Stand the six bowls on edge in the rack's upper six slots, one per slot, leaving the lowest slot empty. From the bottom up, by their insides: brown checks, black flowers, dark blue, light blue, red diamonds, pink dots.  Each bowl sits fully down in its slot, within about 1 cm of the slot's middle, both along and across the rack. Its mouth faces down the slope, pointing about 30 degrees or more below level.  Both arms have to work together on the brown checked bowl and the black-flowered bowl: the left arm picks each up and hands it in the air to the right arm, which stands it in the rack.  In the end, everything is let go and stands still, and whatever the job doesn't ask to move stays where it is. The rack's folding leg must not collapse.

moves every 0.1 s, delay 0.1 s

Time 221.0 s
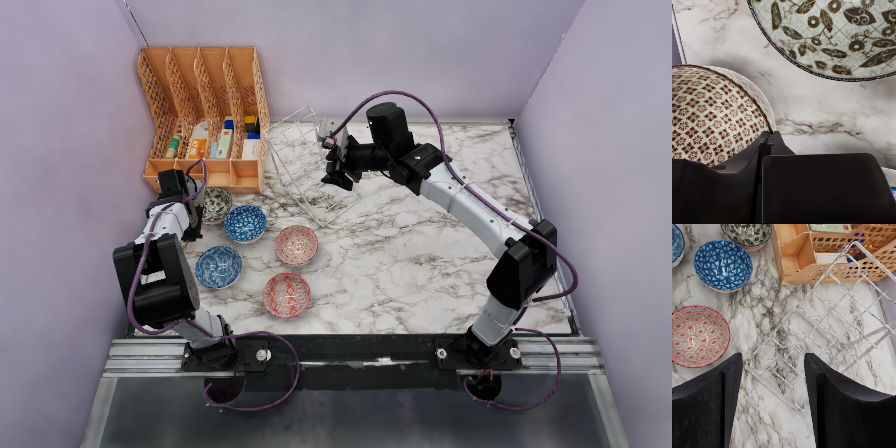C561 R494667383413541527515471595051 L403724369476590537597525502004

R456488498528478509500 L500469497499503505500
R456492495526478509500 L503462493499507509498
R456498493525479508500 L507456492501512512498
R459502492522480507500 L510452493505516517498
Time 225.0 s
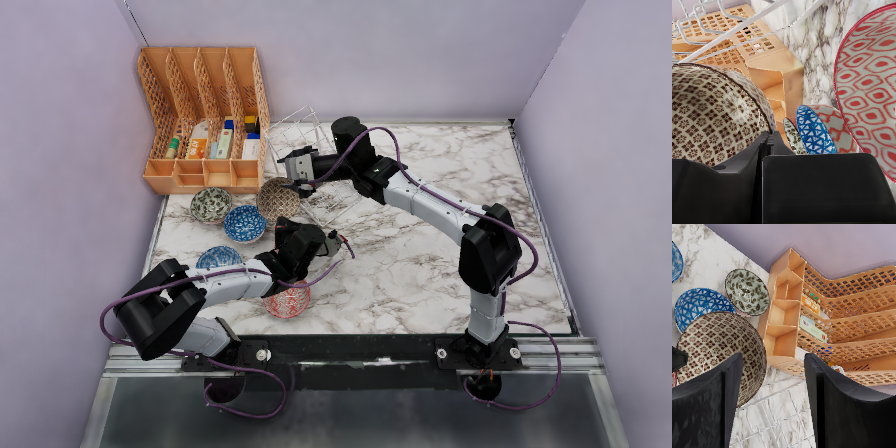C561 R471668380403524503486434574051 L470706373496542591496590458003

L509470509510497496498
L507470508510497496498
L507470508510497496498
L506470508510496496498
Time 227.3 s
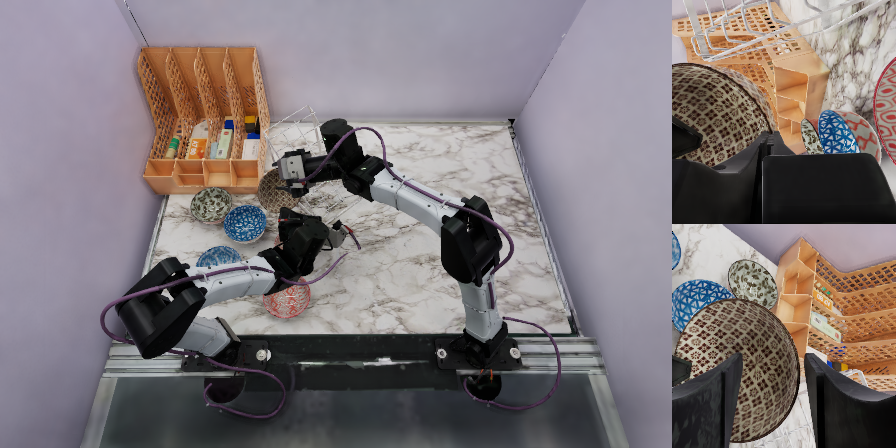C561 R466678385404526501484437576051 L473699376494533594500594467003

R499489507502498504500 L501502499
R500487505502498504500 L500502499
R502487503502498503500
R502488504502498503500
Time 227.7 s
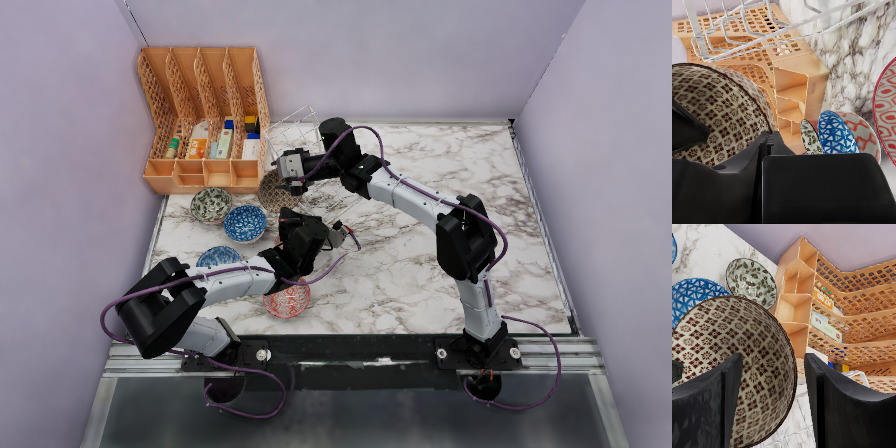C561 R465679387403526500483438576051 L473699376495533594500594467003

R502488504502499503460
R502488504502499503460
R502491504502499503461
R501494501501499502487
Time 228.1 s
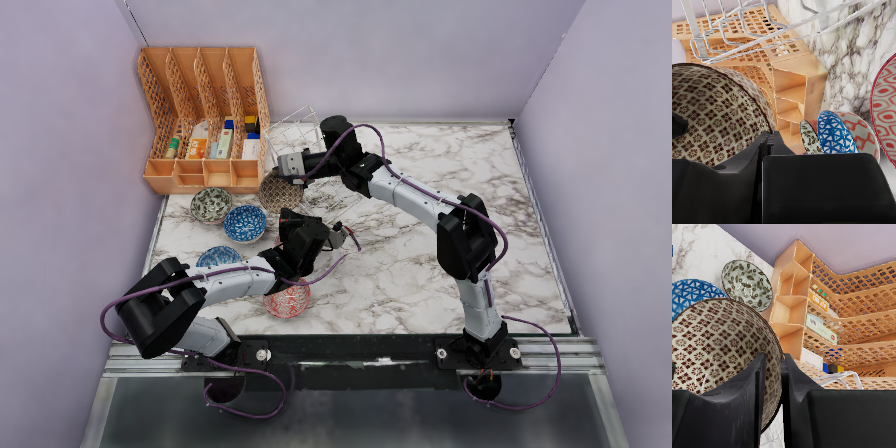C561 R465677388403525500484436575010 L473699376495534594499594466004

R499496499500499501494
R499496499500499501494
R500496499500499501494
R500496499 L499501500500499500540
R500497499 L499501500499499500540
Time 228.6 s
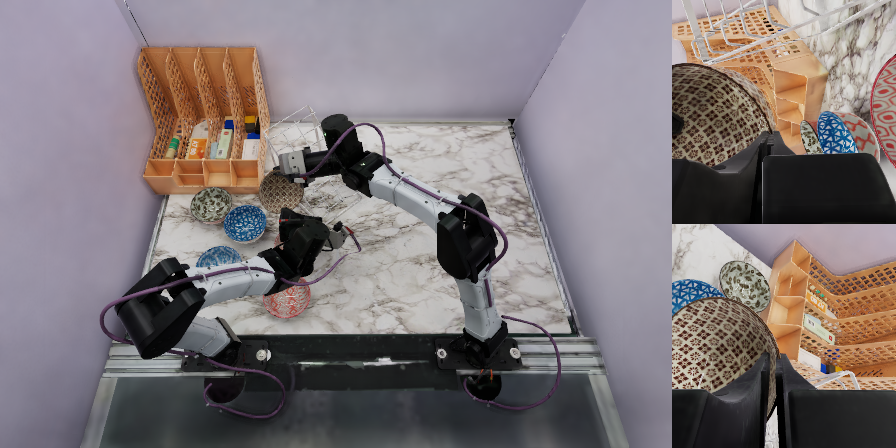C561 R465677388403524500484436575006 L474699376496534594500594466006

R500497499 L497502498499499501540
R500495501 L497503497498498501511
R500494502 L497503491497498502507
R500494502 L498504485495497503500
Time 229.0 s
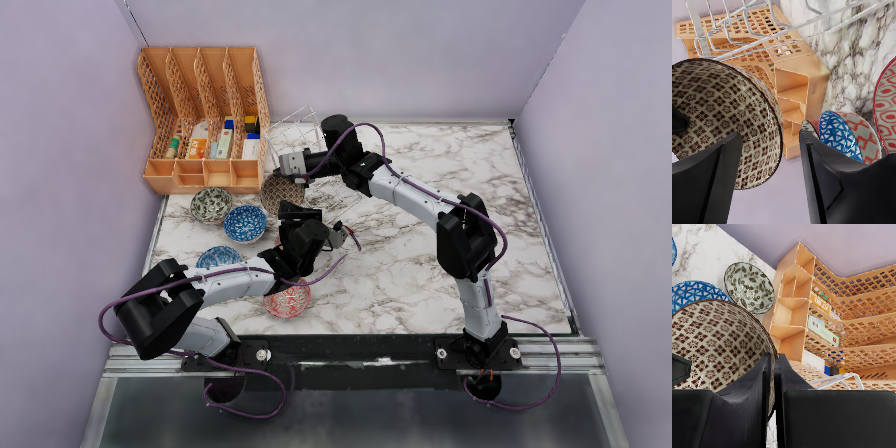C561 R465677387403524498483437576005 L473698375495533594500594467049

R500494502 L500501476493498506500
R500494501 L502499469492499507500
R502486501505500504496 L495497465489500511500
R504478501509499506496 L487498464485501514500
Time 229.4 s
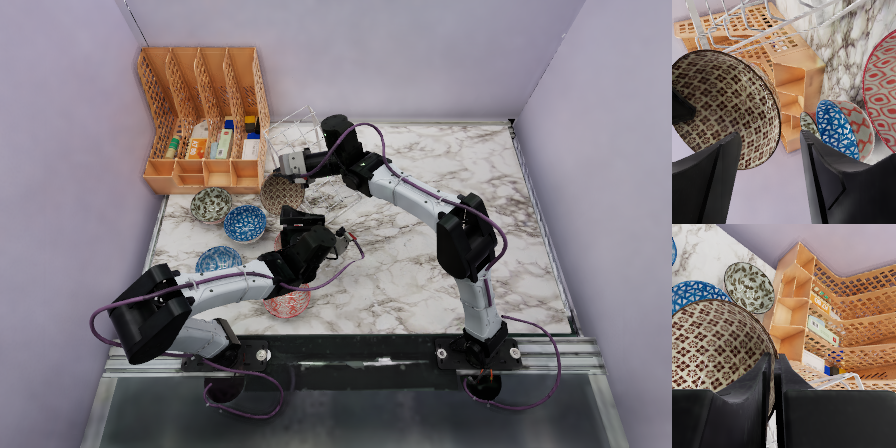C561 R465677387403524498483437576005 L475696369495536593497593464050

R510470501516498509496 L474501467481502517500
R516463499521497511496 L465505469477503519500
R525459494527496513496 L459510472475504519500
R531452490531495515496 L460515473472507518500
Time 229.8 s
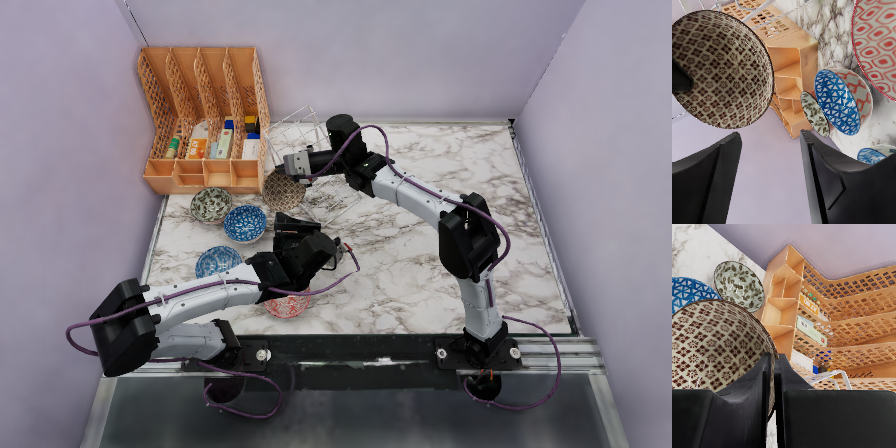C561 R468676389402521500485431571005 L470692361494546589488588454050

R534451486535495516496 L459519478471507516500
R535454484537495516496 L459521481471508514500
R534464482538495515496 L461523485471510512500
R534473481538495513496 L464524487471511509500
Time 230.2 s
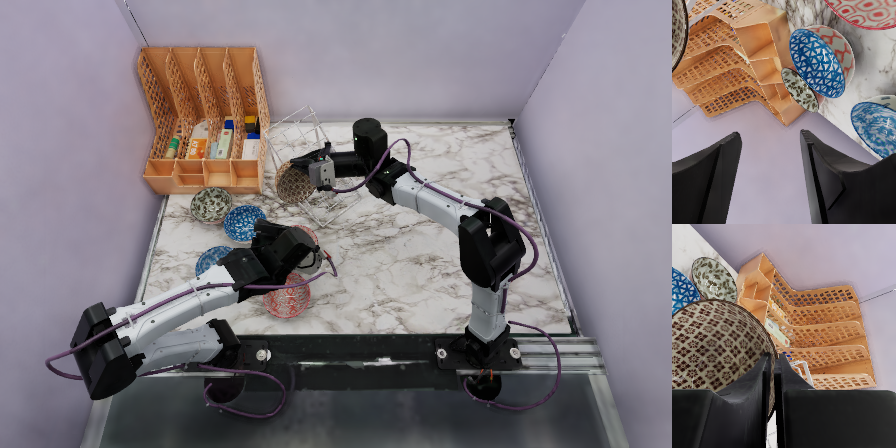C561 R478668387401510500492415553005 L458693357491561579479576439050

R534481482537496512496 L467525491471512506500
R534485483537497511496 L470526494471512503500
R534489484538498511496 L472528497470512499500
R533491485539498510496 L474530500470512496500
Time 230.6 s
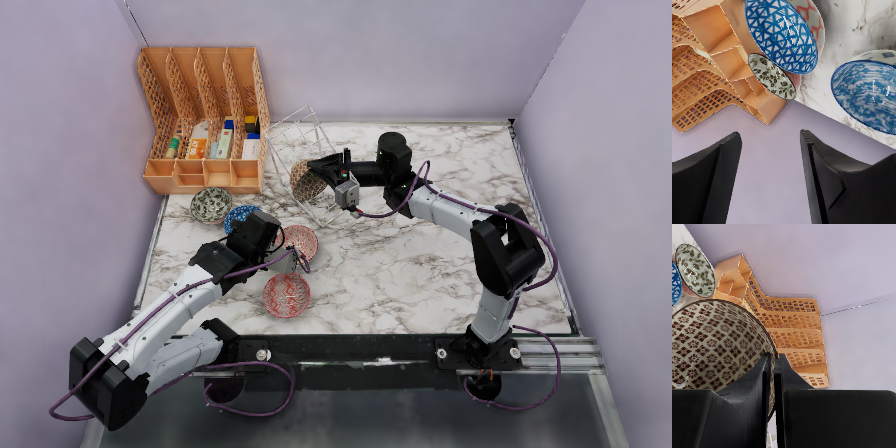C561 R488668384400502498497404529005 L444697356490575565475561425050

R532499488538498509496 L477531503471512492500
R530507491537499508496 L480532506472511489500
R530511494536499508496 L483530508474510484500
R529516496536500507496 L485528511476508480500
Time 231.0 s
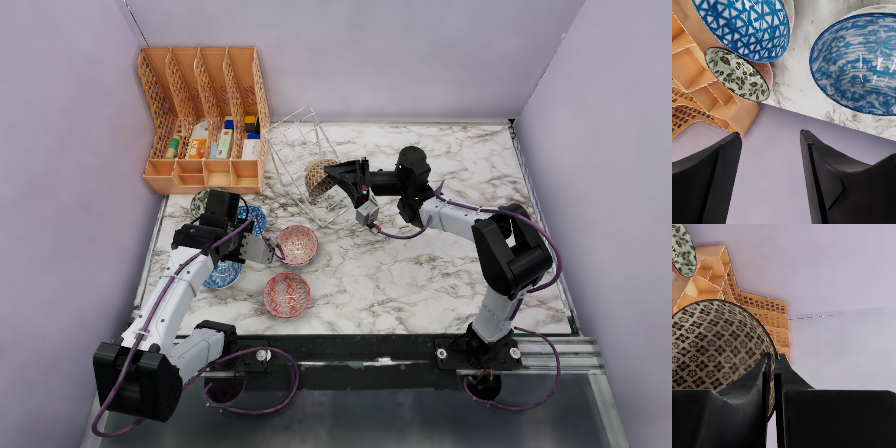C561 R497671382400497496503400502005 L431702360493588547479545413050

R525527502531501505496 L489527516479506476500
R522536507526502503496 L492526519481504473500
R515537510520502501496 L496524522484501472500
R510533510515502501496 L500521521487500472500
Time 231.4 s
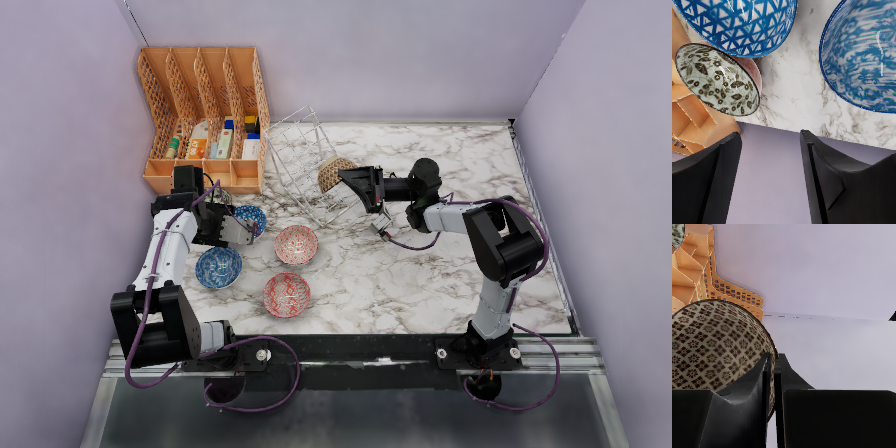C561 R505678384400494494507403478005 L421707368506594533487534407050

R506524507512502501496 L505518515490500475500
R502516504509502501496 L508516510492500478500
R500509503507502501496 L510514506493500481500
R500505503506502501496 L510514505493500482500
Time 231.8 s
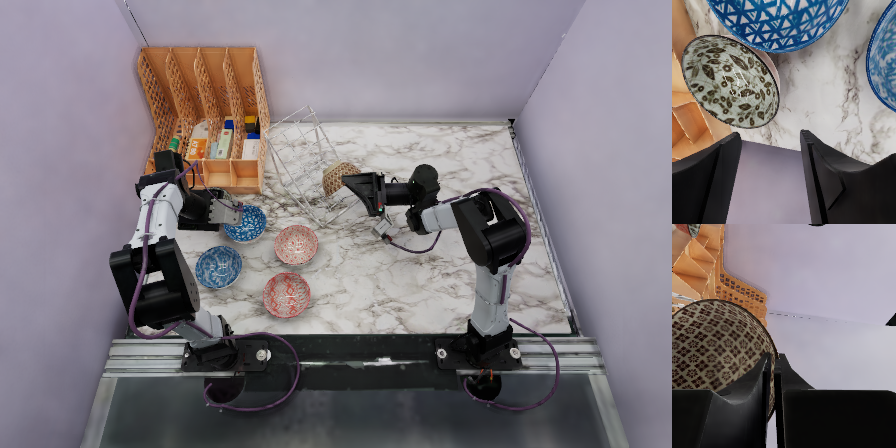C561 R507686387400495494507404472005 L417710377520593530494532405050

R500504503505502501496 L509513503493499484500
R499505504504502501496 L509513501493499485500
R499506504504502500496 L510513498493500486500
R500504504503503500496 L510512498493500487500
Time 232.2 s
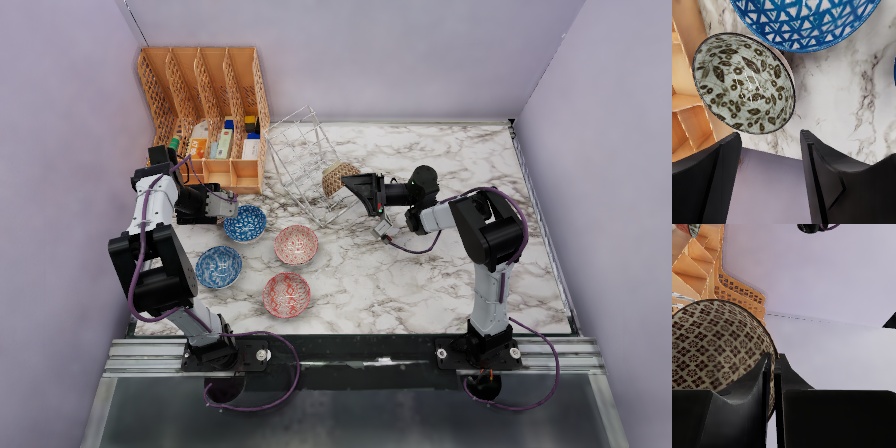C561 R506687387400495493507405471005 L416711381525592531497532405050

R500503503503503500496 L510512498493500487500
R500503503503503500496 L510512498493499487500
R500503503503503500496 L510512496493499488500
R500504503503503500496 L511511493493500488500
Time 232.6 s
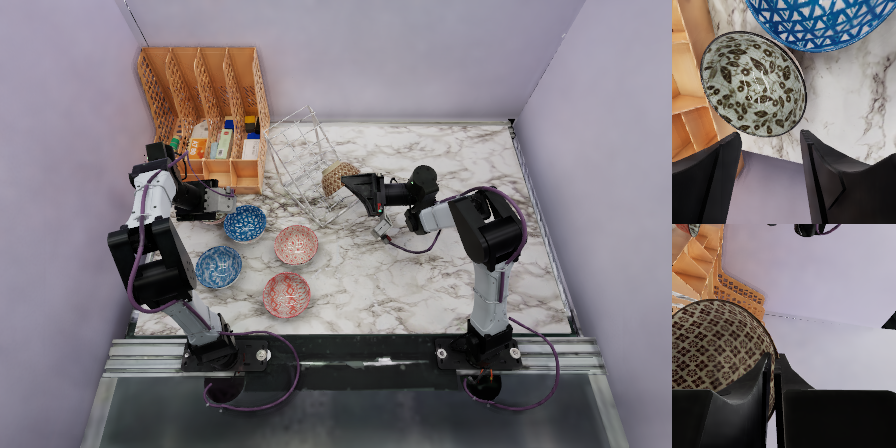C561 R506687387400494493507405469005 L415711384528591531499532405050

R500504503502503500496 L511511491493500489500
R500504503 L512510490493500489500
R500504503 L512511490493500490500
R500505502 L512511489493500490500
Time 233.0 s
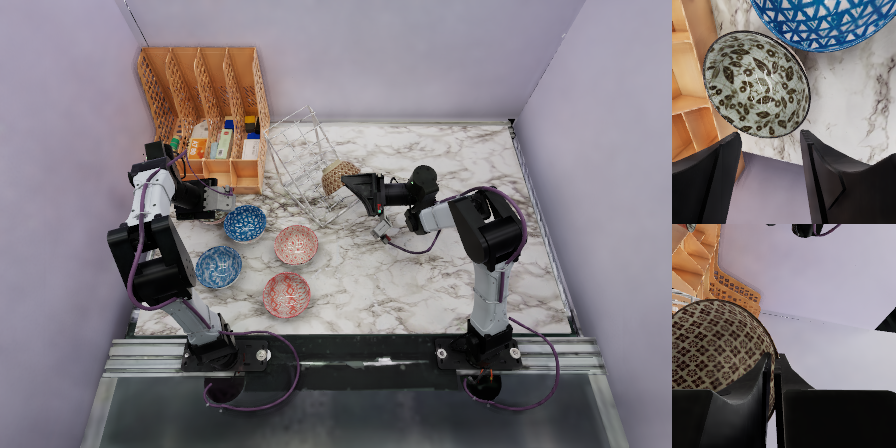C561 R506687387400494494508406466005 L415712385528591531499532405050

R500505501 L512511490493500490500
R500505500 L510510490494500491500
R500504499 L508506492495500493500
R500503498 L506501495498500496500
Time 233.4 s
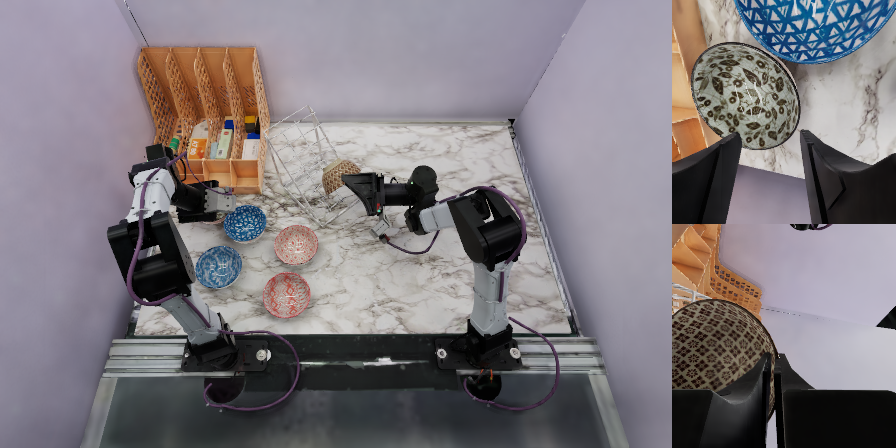C561 R507687388400494496507406466005 L417714383534590527501528404050

R500503498 L504499498
R500502498
hold
hold
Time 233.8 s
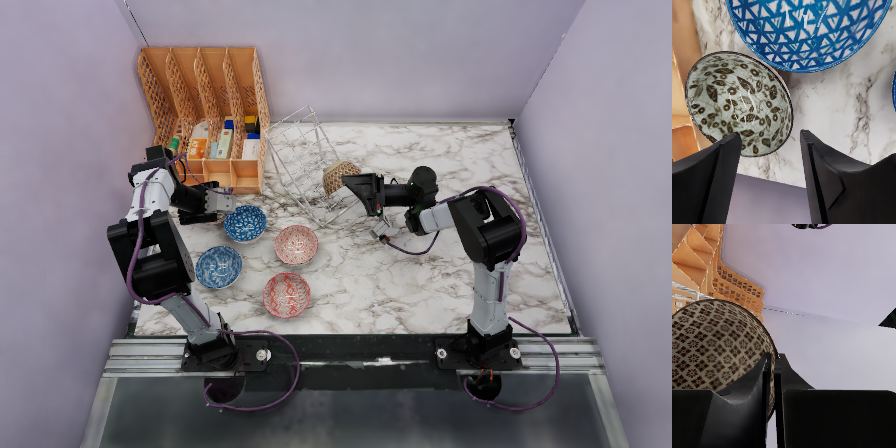C561 R507688388400495496506406467005 L418714382537589525502526404050

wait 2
R499500500 L499503500
R497500501499501501496 L499505500
R493500504500503502496 L499513501
R489500508500505503496 L498521502
R485504509501504503496 L499529499
R484505510503503503496 L500534497
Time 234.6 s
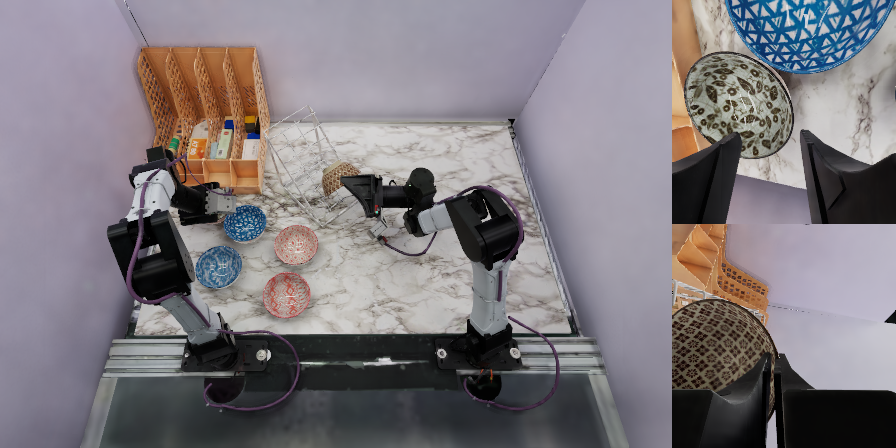C561 R505691389400495499505405469005 L418716382537589526502527404050

R487504511505502504496 L500530496
R490502512506501504496 L499524498499500500500
R493499509507501504496 L498515500
R494497506507500504496 L499512500
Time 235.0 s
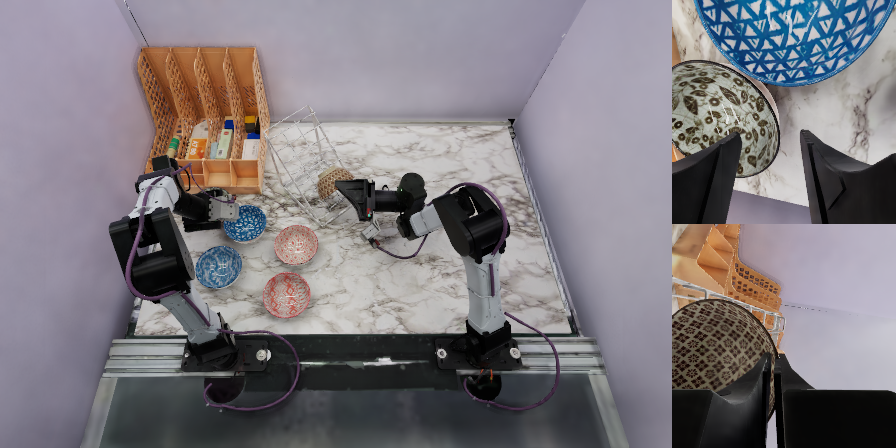C561 R502698391400495500504404472005 L418722381537589525502526403050

R496495503507500504496 L499510499
R497494502507499504496 L500510498
R498496501506499503496 L500510497
R498498502505499503496 L500510497
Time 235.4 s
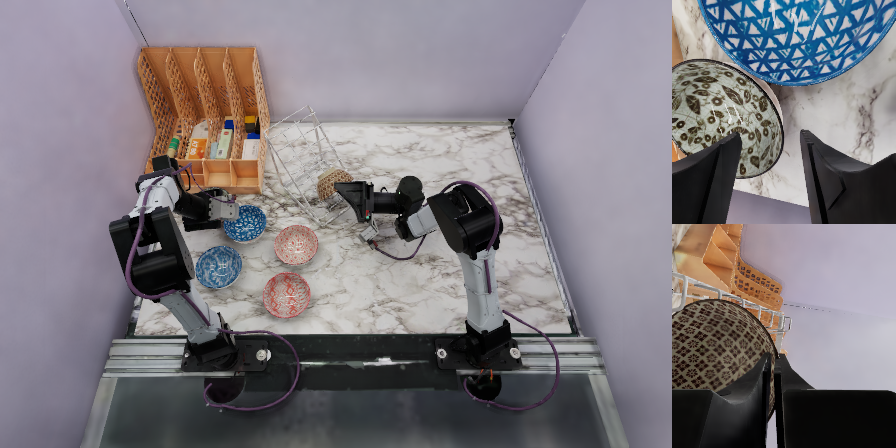C561 R502701392400494501505405470005 L418723382537589526502527404050

R498499502504499502496 L500509497
R499501502503499501496 L500506498
R499502502 L499502499
R500502502
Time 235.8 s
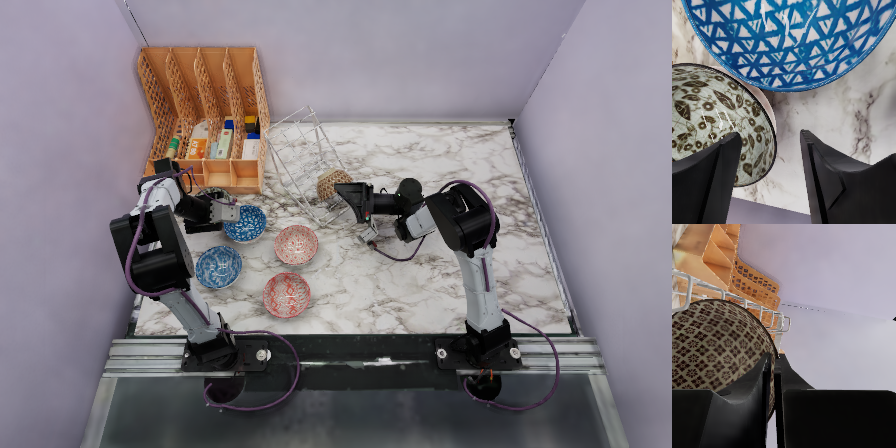C561 R502702392400493501506406468005 L418725381537590524502525403050

R500503501500499501496
R500504501
R499503501
R499503501
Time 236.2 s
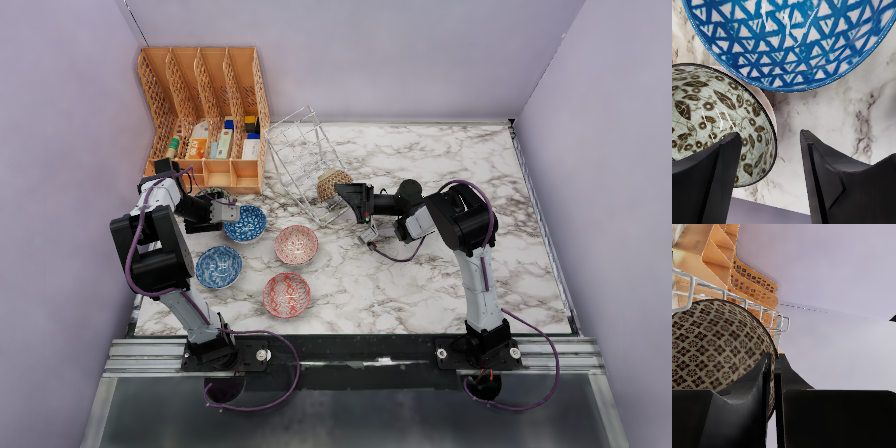C561 R502702392400493500507406466005 L418725381537590525502526403050

R499502501
R499502501
R499502501
R499502501
R499502501
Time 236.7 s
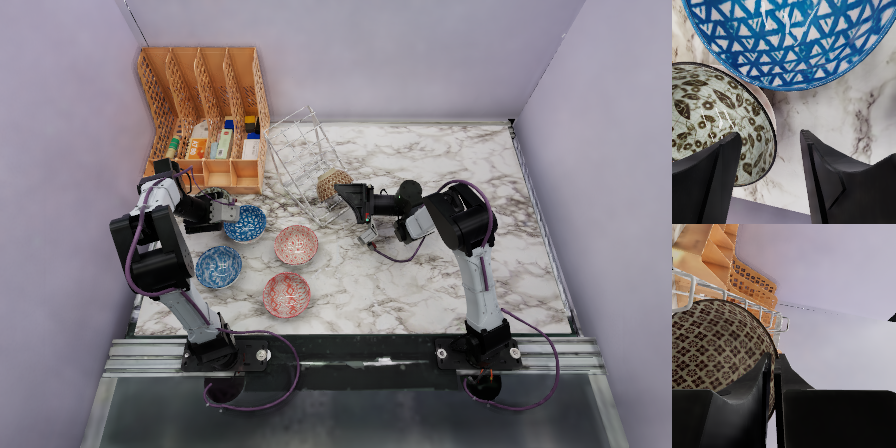C561 R502702392400492500507406466005 L418725381537590525502526403050

R499502501
hold
hold
hold
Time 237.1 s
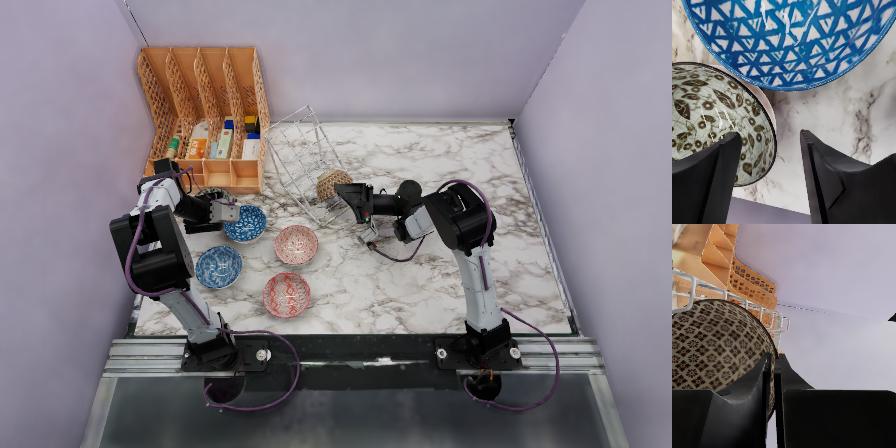C561 R502703392400492500508406466005 L418725381537590525502526403050

hold
hold
R500502500499500499540 L500500500500500501460
R500502500499500499540 L500500500500500501460
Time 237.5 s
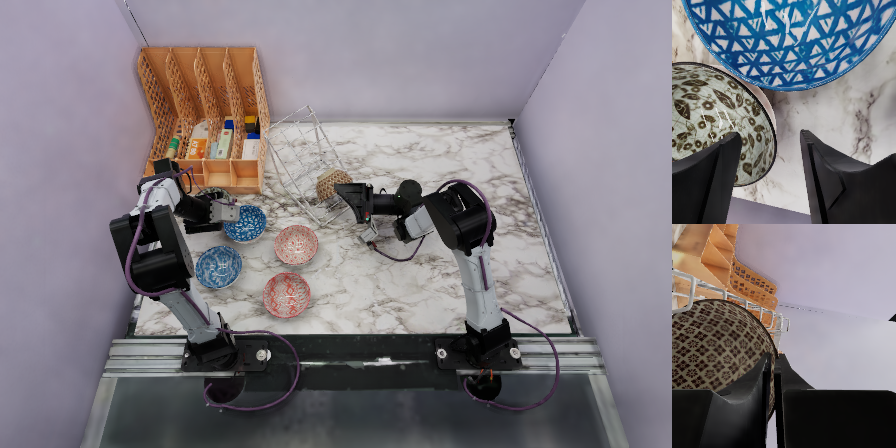C561 R502703392400492499508406467008 L418725381537590525502526403045

R500502500499500499540 L500500500500500501461
R500500500500500499519 L500499501500500501488
R500500500500500499515 L500499500500500501495
R500499500501500500508
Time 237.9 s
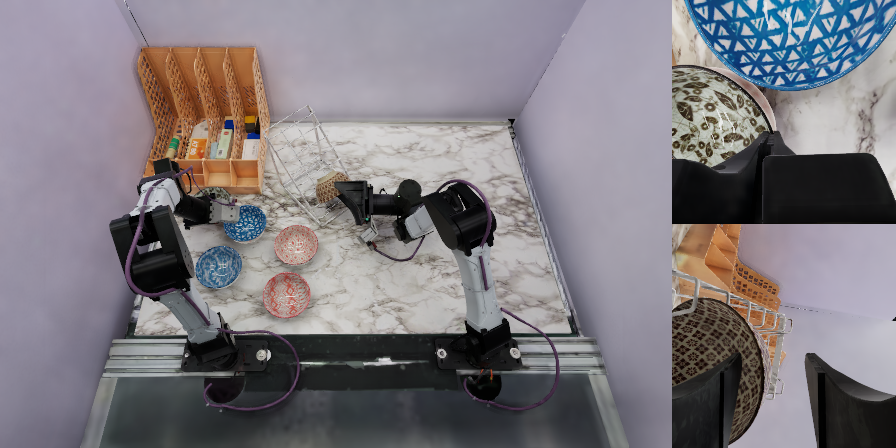C561 R502703392400493499507405468056 L418725381537589525502527404004

R500498499
R500496499
R500496499
R506510496495501496500
R511523492488502492500
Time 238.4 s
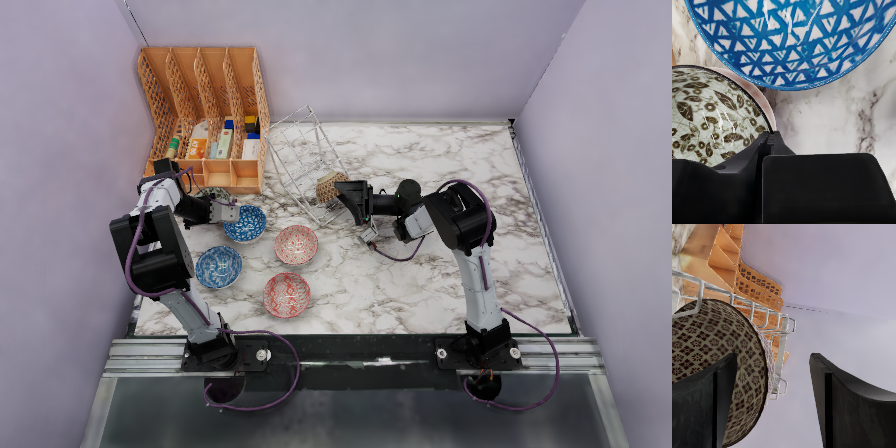C561 R501704392400493500506405469060 L418725381537589525502527404004

R518524483482503488500 L499493497
R523516476480504487500 L499487496499500500498
R523498471483504490500 L496477493
R521488469485504493500 L495468492
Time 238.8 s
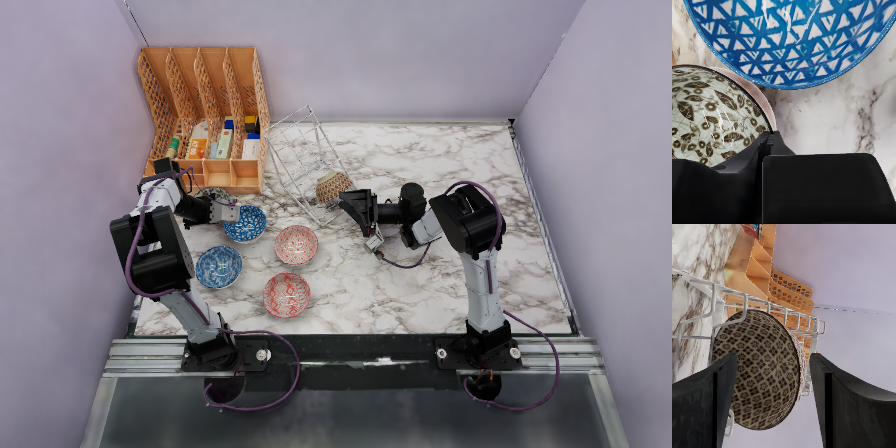C561 R506710387400504501496401485060 L418724381536590525501526403003

R513487469482506495500 L495455494503499502498
R506490469477507495500 L495442499509499505498
R502496480480506496500 L497448506512500505498
R491489483477507497490 L503447509517500508498
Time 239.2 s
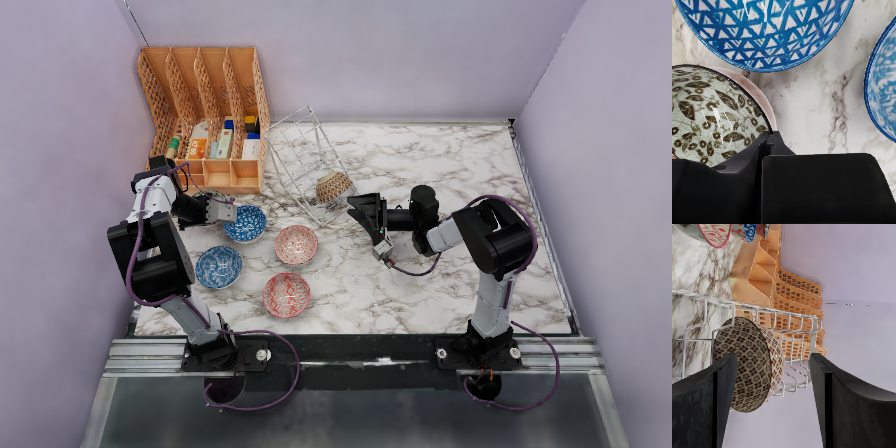C561 R510703378400508505492400496060 L417718376533592521502522402003

R484485486474508498490 L509452509521499511498
R476480485470509499493 L519454506524500514498
R471473486469510501500 L527454505528500515498
R469476494468511501500 L530458509531500516498
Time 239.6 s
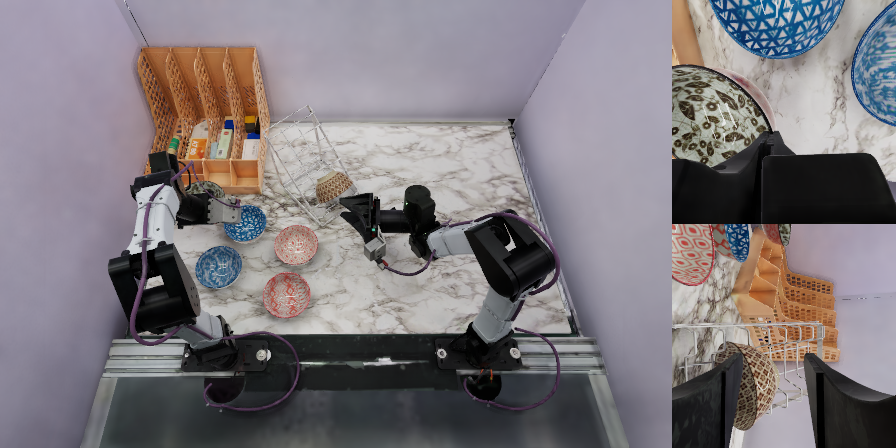C561 R504696373401510507491401515051 L420707373522592533499534406003

R468480501468512502500 L529463514533500516498
R467488506467513501500 L530469516535499514498
R466495508466513501500 L531471519537499513498
R465493510467513502500 L534471523539499511498
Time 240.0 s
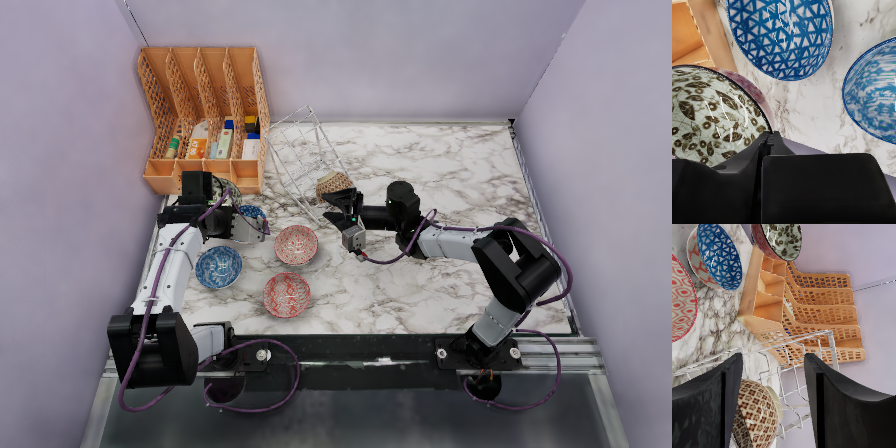C561 R494689371401510511495408539051 L432702368511586551488552415003

R465492513467513502500 L537468526541499509498
R466490515470512503500 L537467528541499506498
R467485516473512504500 L535466529541499503498
R474487513478510504500 L526464528537498500498
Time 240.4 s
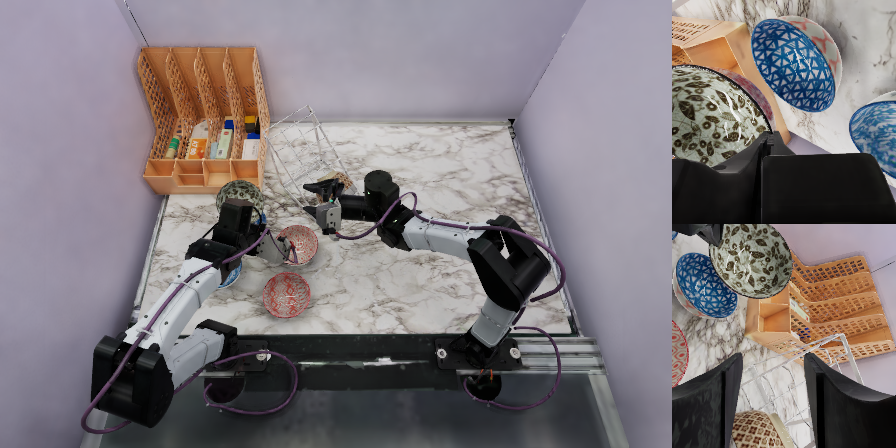C561 R482682374402510517503420560051 L445705367506573568475567430003

R478486511482509504500 L528464527534500498498
R482487509484507503500 L529464526530501497498
R483487509487506503500 L532466523528502497498
R485489507489505503500 L530470521523502496498
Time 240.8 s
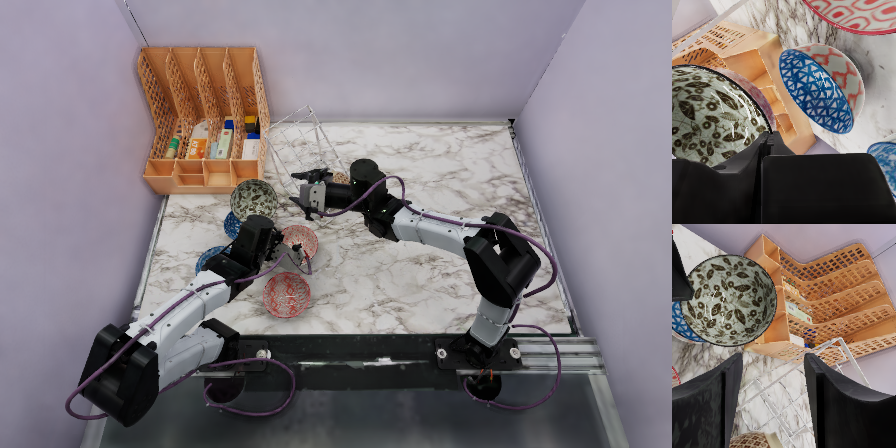C561 R476676377403509522510429570051 L453706369506560580469577444003

R488493505491504503500 L524471520521501496498
R490496504493504502500 L520470519519501496498
R492497503494503502500 L519470518518501495498
R492495503496503502500 L518472516517501495498
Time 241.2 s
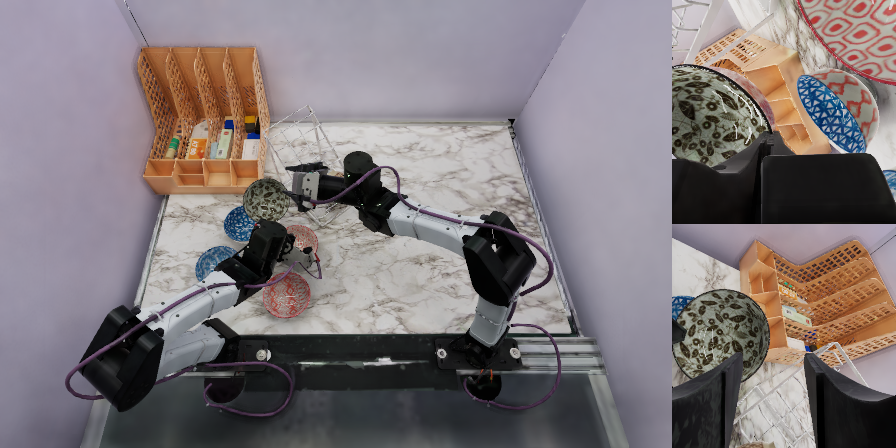C561 R473672379403508525513434574051 L459706371509553584467581452003

R493495502496502503500 L518473515516502496498
R493496502497502503500 L515474514515501496498
R494498501497502502500 L515474514514501496498
R494499501498502502500 L515474514514501496498
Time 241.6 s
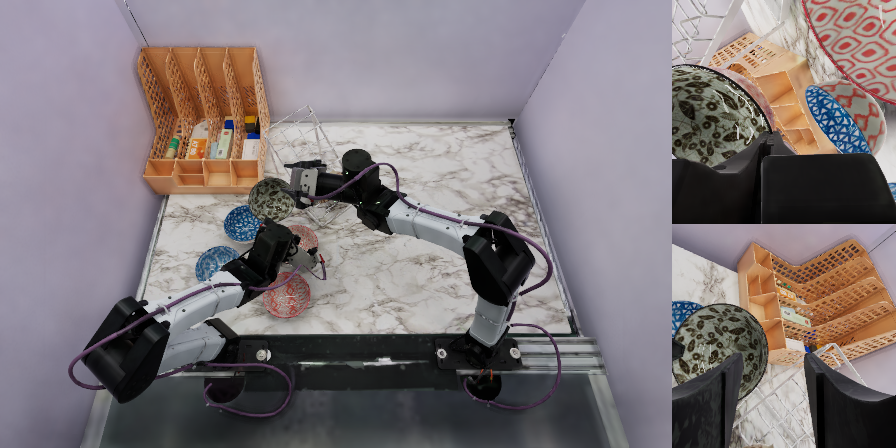C561 R472671380404507525515435575051 L462706371510550586466583456003

R494498501 L514475514513502496498
R494498501 L512475513512501496498
R495498501 L509475512512501496498
R496499500 L508474512511500496498
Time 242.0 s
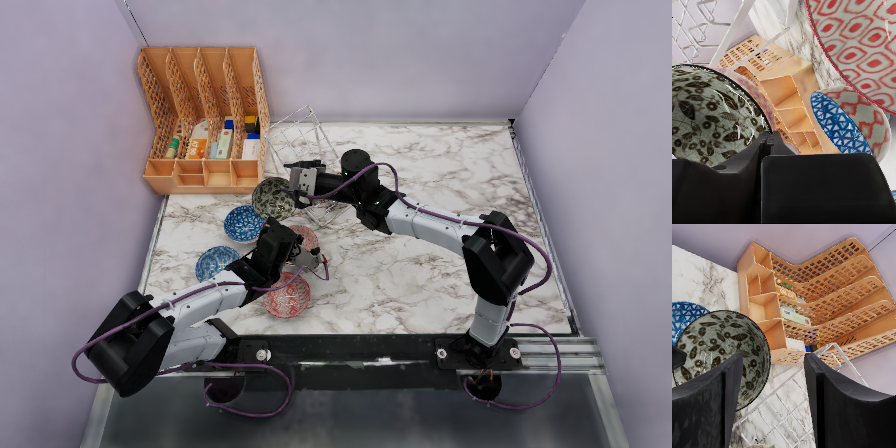C561 R472671380404507526516436575051 L464706372511548587465584458003

R498499500 L508475512511500496498
R499497501 L508475511511500496498
R499496501 L508476511510501496498
R499496501 L507477510509501495498
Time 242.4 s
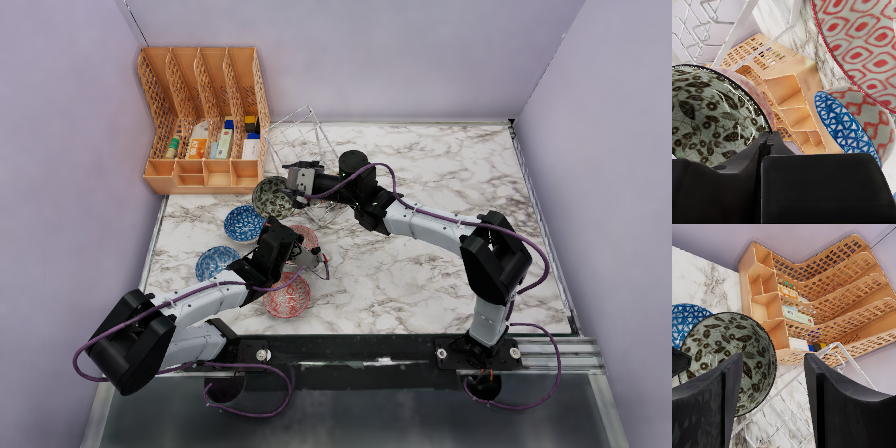C561 R471671380404508527516437576051 L465705373511547588464584460003

R500497500 L506480508508500495498
R500497500 L505483507506500495498
R500498500 L504487505505500496498
L503491504503500497498
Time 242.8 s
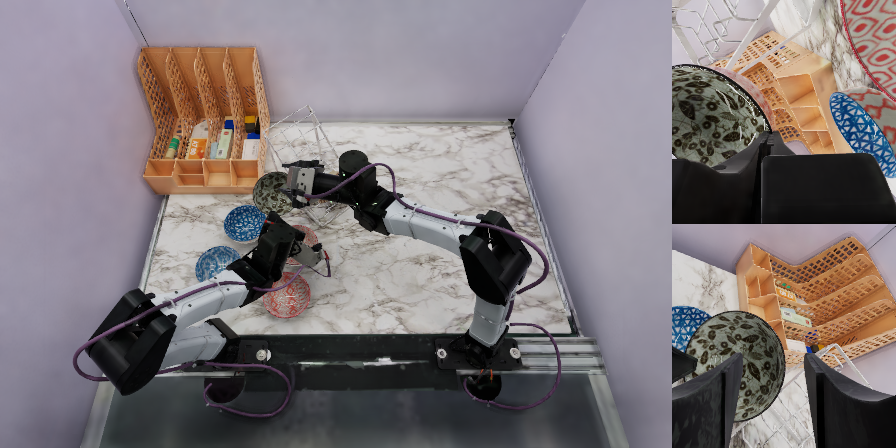C561 R471671380404506527517437576051 L466701374512541590466587465003

L503494502
L502497501
hold
hold
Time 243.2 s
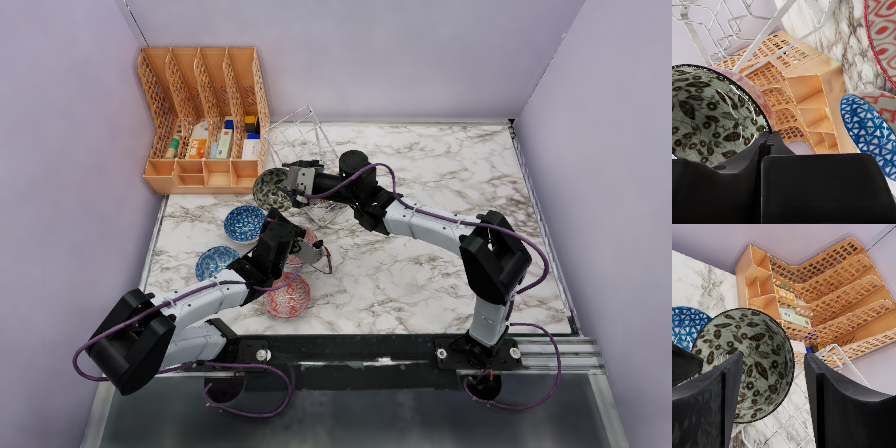C561 R471671380404506527517437576051 L466699375513538591468589467003

L499502499
L499502499
L500502499
L500502499
L500502499
L499502500
L500502500
L500502499
L501502499
L500502499
R499501501
R499502503
R498505507498499499500
R497509511497499498500
R494514516496499498500
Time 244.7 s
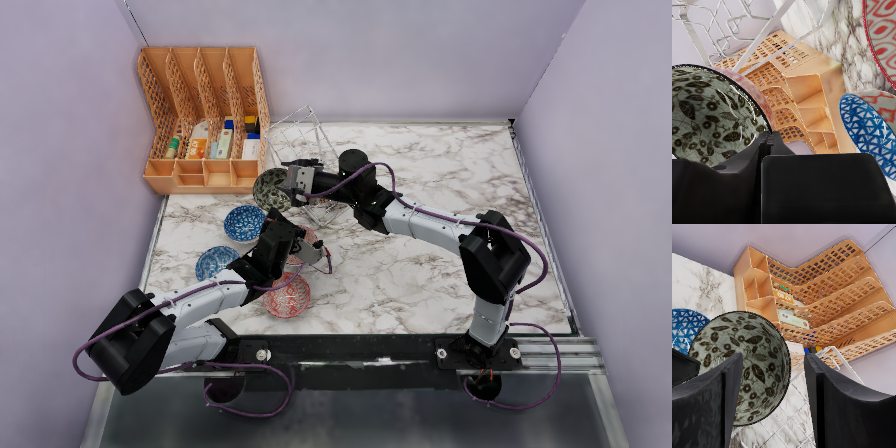C561 R470669381404505527518437575051 L466699375513539591468589467003

R494519519495500497500
R495521521495501497500
R495521519495501497500
R497517514495500497500
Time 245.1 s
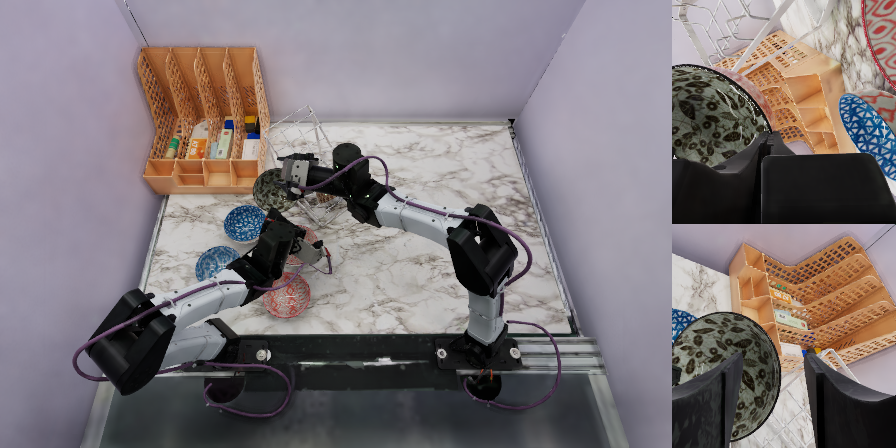C561 R467672386404506527518437576051 L466699375513539591468589467003

R498512510496500498500
R501510506496500498500
R502508503496500498500
R502509502496500498500
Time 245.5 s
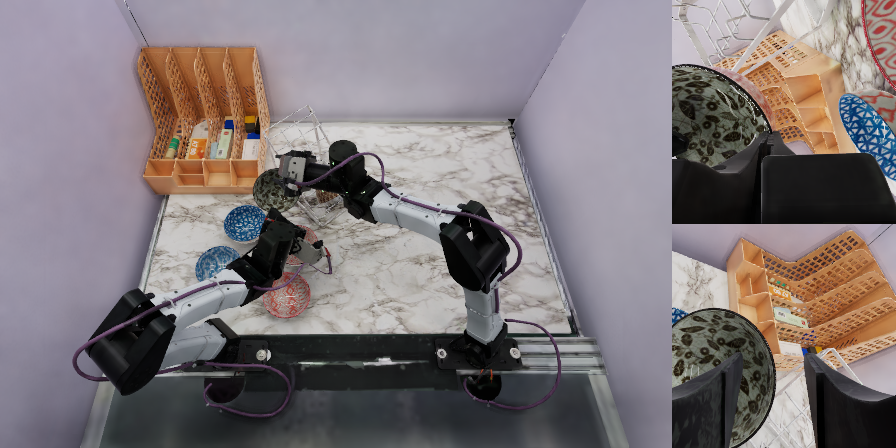C561 R466674389404507528517437576051 L466699375513539591468589467003

R502509502496500498500
R502509502496500498460
R502509502496500499460
R502507502497500499461
